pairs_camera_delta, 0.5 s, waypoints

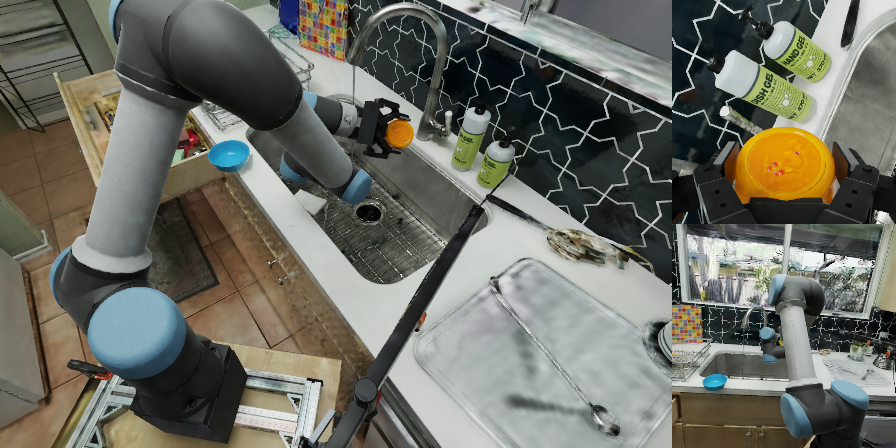R 164 -223 938, 87 8 49, -20 96 19, 67. Camera 734, 0 -64 -77

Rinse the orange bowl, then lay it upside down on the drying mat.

position x=+65 y=+100 z=-50 rotation rx=-35.3 ry=+10.8 rz=+17.7 grip=-40
